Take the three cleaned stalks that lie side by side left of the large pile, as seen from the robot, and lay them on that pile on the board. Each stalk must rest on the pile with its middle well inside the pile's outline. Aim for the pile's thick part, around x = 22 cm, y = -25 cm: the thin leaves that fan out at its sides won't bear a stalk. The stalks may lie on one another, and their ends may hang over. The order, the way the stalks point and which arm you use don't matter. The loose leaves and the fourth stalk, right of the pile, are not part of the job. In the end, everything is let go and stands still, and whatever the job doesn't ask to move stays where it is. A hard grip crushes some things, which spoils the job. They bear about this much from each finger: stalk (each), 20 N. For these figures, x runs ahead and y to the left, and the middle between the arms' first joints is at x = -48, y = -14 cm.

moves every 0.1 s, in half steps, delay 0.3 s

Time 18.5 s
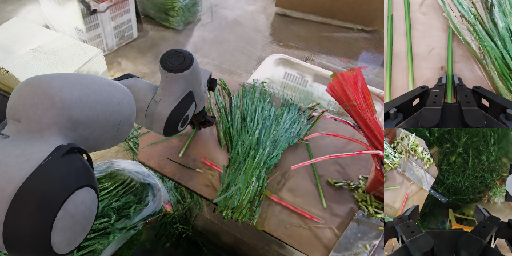C550 R576617284503600502488502401085e562534166 L499688405513595527591499459009e444579294

L526430467496494502500
L521442481496494502500
L506476497
L500494500
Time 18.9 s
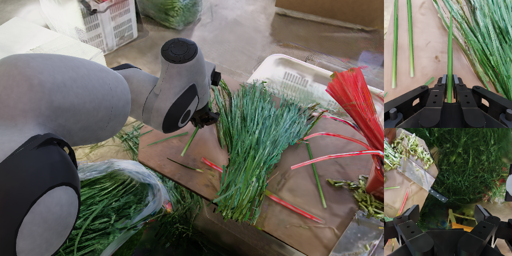C550 R576617284503600502488502401085e562534166 L501676397512596527592499461009e444568288

L500504497
hold
hold
hold
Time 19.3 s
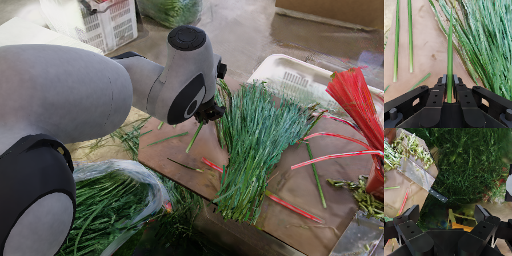C550 R576617284503600502488502401085e562534166 L503671396511596525593499463009e445564286

L524492492499498501500
L546486483499496501500
L566482474496494502500
L566486474496494502500
L556490478497494503500
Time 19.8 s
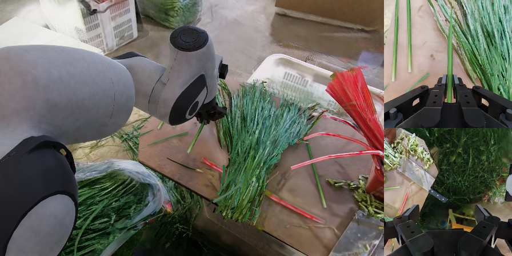C550 R576617284503600502488502401085e562534166 L506670395511596525593499464009e446564285

L557494480497494503500
L561496475497494503500
L561498478496494502500
L560504479497494503500
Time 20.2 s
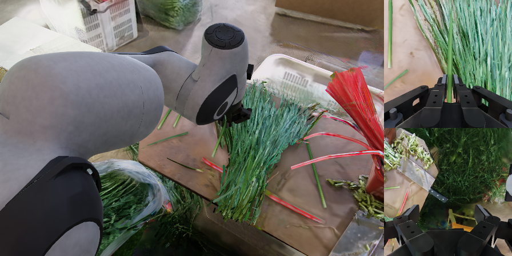C550 R576617284503600502488502401085e562534166 L519667389509597523595498468009e452565283

L557510480497494503500
L553512481497496503500
L532506489
L518512498
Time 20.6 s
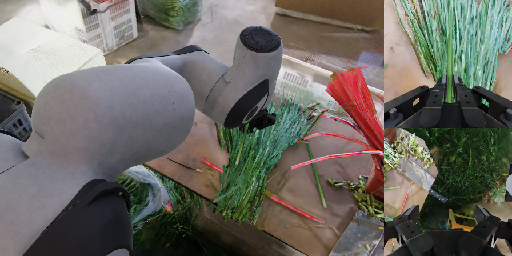C550 R576617284503600502488502401085e562534166 L532667384507597521596499472009e458569281

L514520497500498500500
L520526494
L518520495
L511510500
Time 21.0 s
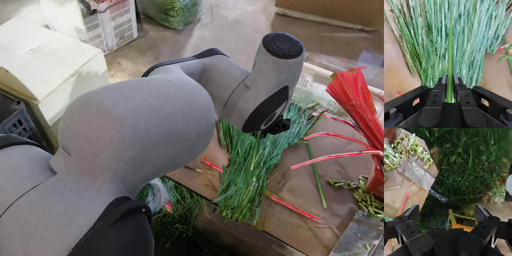C550 R576617284503600502488502401085e562534166 L539669381506598520596499473009e462574281

L507510498499498501500
L508512497
L510512498
L508510500
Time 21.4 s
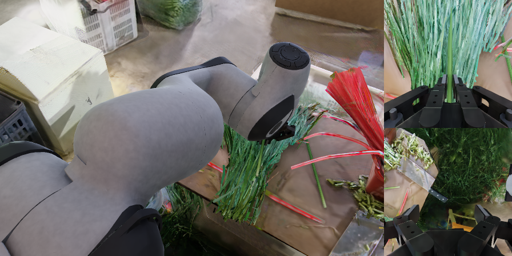C550 R576617284503600502488502401085e562534166 L542673380506598520597499474009e464577281

L506506500
hold
hold
hold
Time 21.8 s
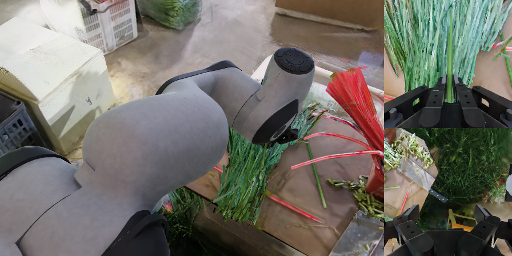C550 R576617284503600502488502401085e562534166 L544675379506598520597499474009e466580281

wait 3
L500502500500500500515
L500500500500500500515
L499494501500500500511
L497486503
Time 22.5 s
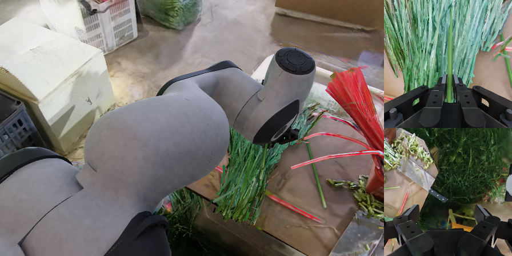C550 R576617284503600502488502401085e562534166 L545675379506598520597499475011e466580281

L481474509
L468466517
L449470526501502499500
L442480530
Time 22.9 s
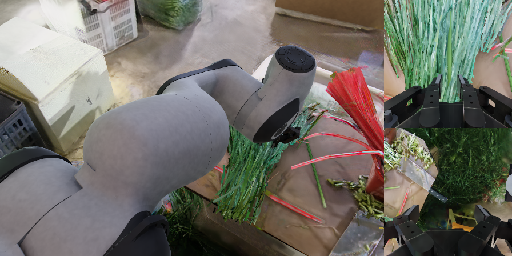C550 R576617284503600502488502401085e562534166 L544674380506598520597499475024e465579281

L450490524501504499500
L450490527501506499500
L452490529
L438494535503504497500
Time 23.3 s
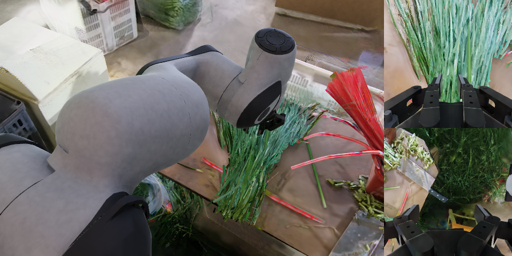C550 R576617284503600502488502401085e562534166 L536669385506598521597500474024e461574282

L461498521
L467500515
L460500520501504499500
L435500538
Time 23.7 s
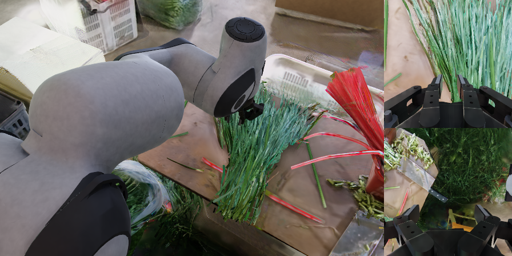C550 R576617284503600502488502401085e562534166 L523667393507597523596500472024e456572285

L454500526
L468504517500504497500
L467504521503506497500
L435508538503504497500
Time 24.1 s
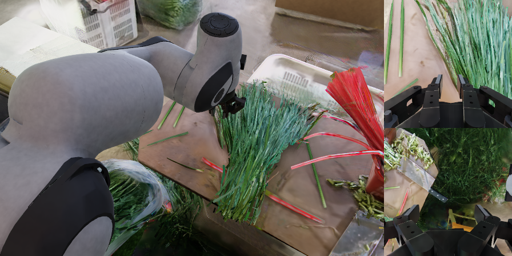C550 R576617284503600502488502401085e562534166 L512667399508597524595500470024e451571286

L454506526
L470508518501504499500
L468510522
L438516540503504497500
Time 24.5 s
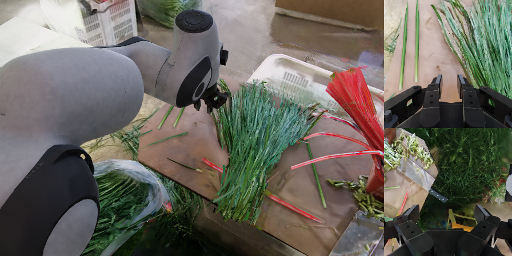C550 R576617284503600502488502401085e562534166 L503668405509596525595500468024e447571289

L456510530
L470512521503504497500
L468516522
L446522535503504500500
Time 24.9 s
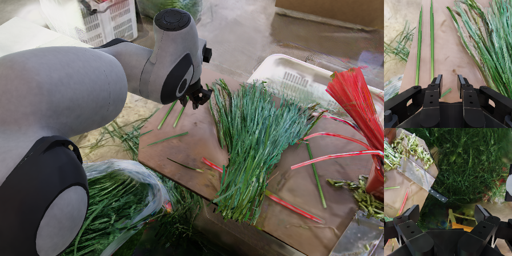C550 R576617284503600502488502401085e562534166 L493670411510596526594499466024e443573291

L457518528
L481516515
L492518509
L481522512501502499500
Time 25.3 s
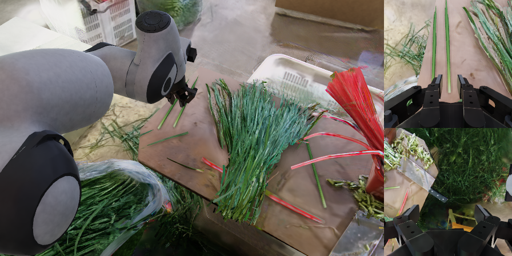C550 R576617284503600502488502401085e562534166 L484674416511596527593500464024e440576294

L479518513
L488512510
L495510506
L495510506
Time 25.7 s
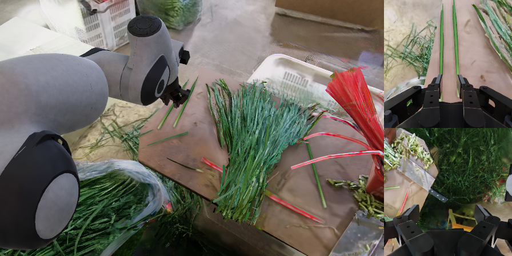C550 R576617284503600502488502401085e562534166 L480677419511595528593500463024e438579296

L490508505
L492508506
L493508504
L497506503
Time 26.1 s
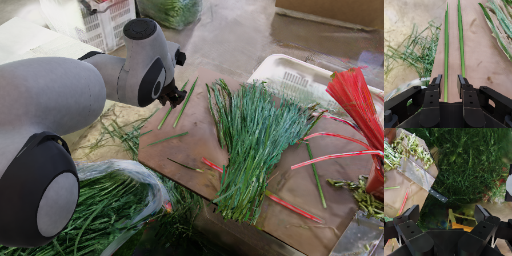C550 R576617284503600502488502401085e562534166 L478680420511595528593500463024e437581297

hold
hold
hold
hold
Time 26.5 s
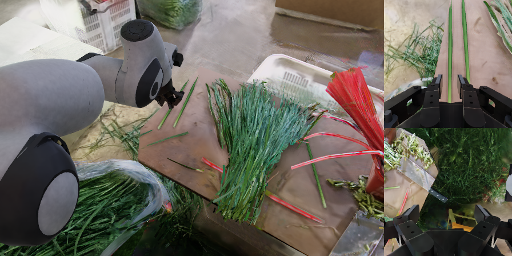C550 R576617284503600502488502401085e562534166 L477681421511595528593500463024e437582298

hold
L499514499
L499526499
L500528500
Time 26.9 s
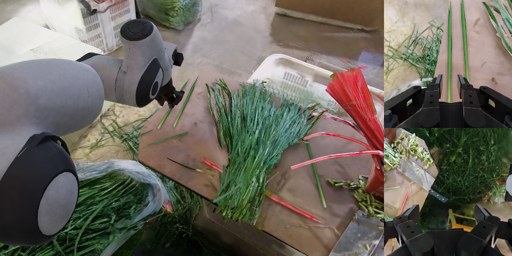C550 R576617284503600502488502401085e562534166 L477681421512595528593500463024e437583298

L500520503
L500512503
L501512501
L501510501
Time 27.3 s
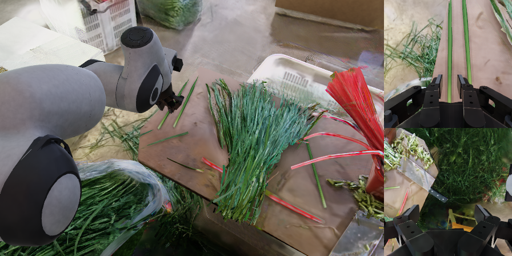C550 R576617284503600502488502401085e562534166 L477685420512595528593499463024e437585298

L500508503
L500508503
L501510501
L501510501
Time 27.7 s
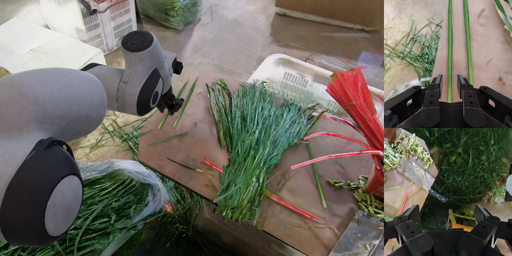C550 R576617284503600502488502401085e562534166 L477688420512595528593499463024e437586299

L500504503
L500502503
hold
hold
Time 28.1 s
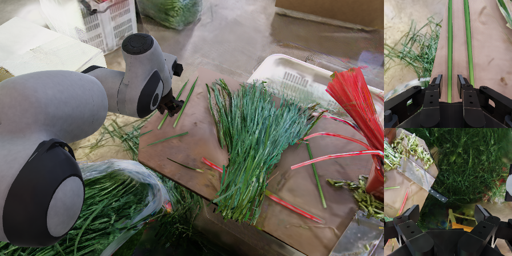C550 R576617284503600502488502401085e562534166 L477689420512595528593499463024e437587299

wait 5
L501500501500500500485
L500500500500500500485
L500500500500500500489
hold
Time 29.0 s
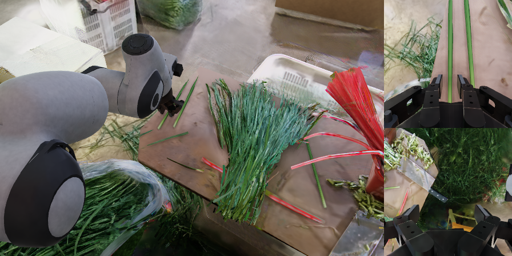C550 R576617284503600502488502401085e562534166 L477690421512595528593499463022e437588299

L501494499
L501486499
L504464496
L507446490
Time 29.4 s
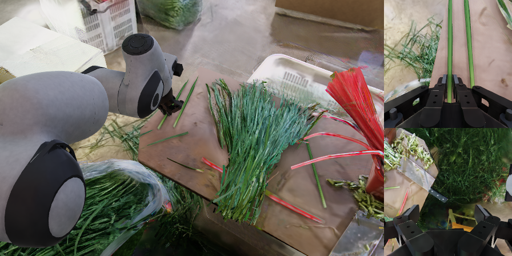C550 R576617284503600502488502401085e562534166 L477690421512595528593499463009e437588299

L523428475497498500500
L537422463496496502500
L544442459496496502500
L538462462496496502500
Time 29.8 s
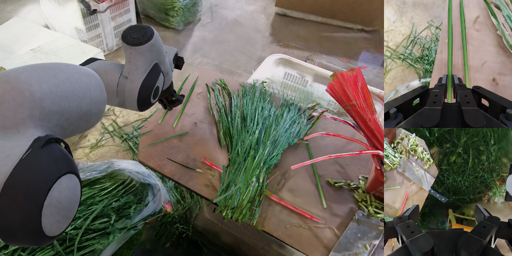C550 R576617284503600502488502401085e562534166 L478682420512595528593499463009e437582297

L516490480
L500498494
L493500502
hold
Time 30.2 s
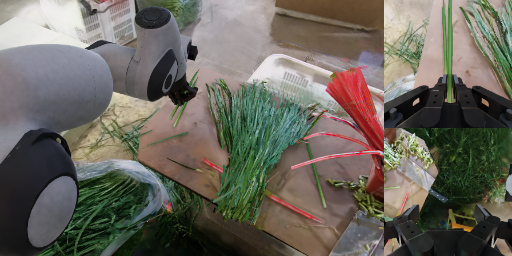C550 R576617284503600502488502401085e562534166 L487671413511596526594499465009e440573293

hold
hold
hold
hold
